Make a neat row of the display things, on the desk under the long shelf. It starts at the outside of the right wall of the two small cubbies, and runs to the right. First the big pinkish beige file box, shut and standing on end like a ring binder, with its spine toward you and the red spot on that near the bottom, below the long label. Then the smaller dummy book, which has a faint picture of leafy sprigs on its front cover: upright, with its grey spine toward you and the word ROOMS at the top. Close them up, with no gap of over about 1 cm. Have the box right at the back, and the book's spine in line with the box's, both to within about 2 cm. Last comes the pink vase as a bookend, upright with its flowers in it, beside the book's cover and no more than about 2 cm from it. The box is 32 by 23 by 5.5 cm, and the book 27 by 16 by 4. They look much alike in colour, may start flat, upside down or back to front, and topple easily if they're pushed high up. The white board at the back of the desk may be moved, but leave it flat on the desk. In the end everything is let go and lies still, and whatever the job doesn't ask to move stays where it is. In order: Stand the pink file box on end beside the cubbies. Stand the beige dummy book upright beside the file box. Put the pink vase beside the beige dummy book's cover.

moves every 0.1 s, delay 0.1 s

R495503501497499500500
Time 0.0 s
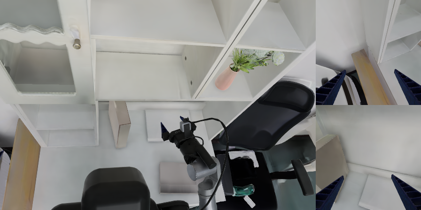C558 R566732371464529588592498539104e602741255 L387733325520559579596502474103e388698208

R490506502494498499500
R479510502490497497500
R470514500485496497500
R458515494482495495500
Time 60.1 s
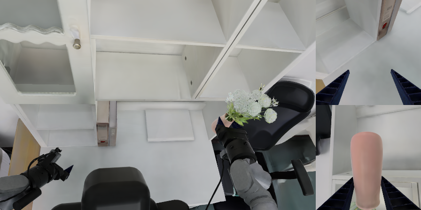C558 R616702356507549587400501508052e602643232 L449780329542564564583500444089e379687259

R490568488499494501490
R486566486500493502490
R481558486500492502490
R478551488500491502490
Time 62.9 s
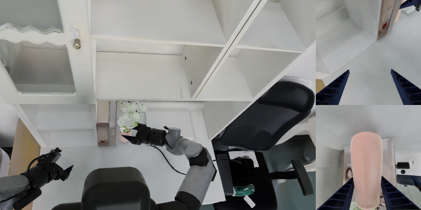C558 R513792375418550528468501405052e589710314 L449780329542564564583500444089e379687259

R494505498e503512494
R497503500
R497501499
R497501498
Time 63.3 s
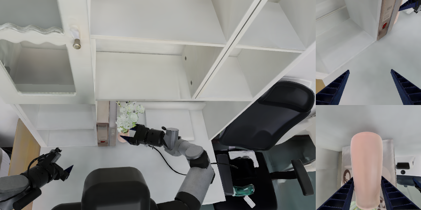C558 R512793375418550529467501406052e589713313 L449780329542564564583500444089e379687259

R497500498
R497500498
R497500498
R497500498
R498501499
R500501499
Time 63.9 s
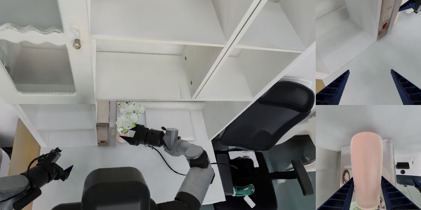C558 R511793374418550528468501405052e589713313 L449780329542564564583500444089e379687259

hold
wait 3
R500502500
R500504500
R499505500
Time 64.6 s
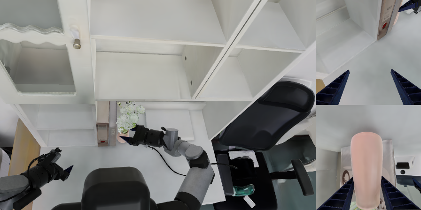C558 R511794374418550529467501406052e588714313 L449780329542564564583500444089e379687259

R499505500
R499505500
R500506499
R500507499
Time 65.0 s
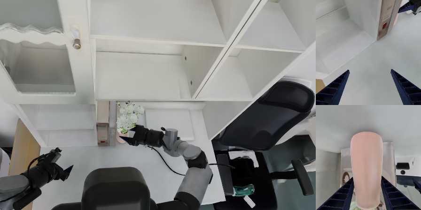C558 R511795375418549528468501405053e587715313 L449780329542564564583500444089e379687259

R500500500
R500500500500500500490
hold
hold
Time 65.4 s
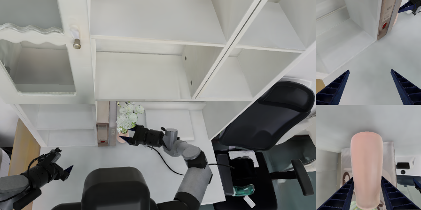C558 R511795375418549529468501405052e587715313 L449780329542564564583500444089e379687259

hold
hold
R499501499500500500522
R500501499500500500522
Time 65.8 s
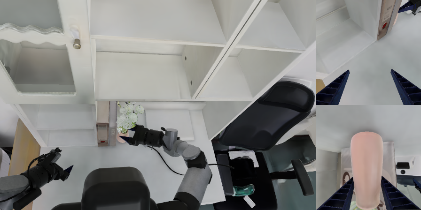C558 R511795375417549529468501405055e587716313 L449780329542564564583500444089e379687259

R500501500500500500518
hold
hold
hold
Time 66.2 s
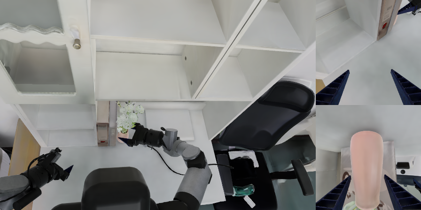C558 R511795375417549529468501405073e587716313 L449780329542564564583500444089e379687259

hold
R505501498
R509500497
R519500494
R524500491
R531501489
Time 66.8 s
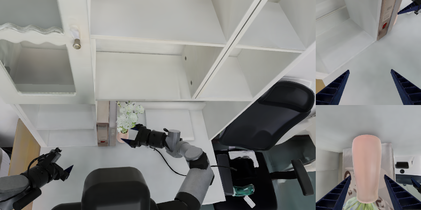C558 R517795373417548529467501405073e591715311 L449780329542564564583500444089e379687259

R533501488
R532501489
R528501490
R520500493e511501490
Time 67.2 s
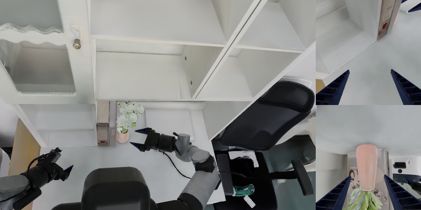C558 R529795368417548529468501405073e596714307 L449780329542564564583500444089e379687259

R514501495e508503492
R507499501
R503499501
hold
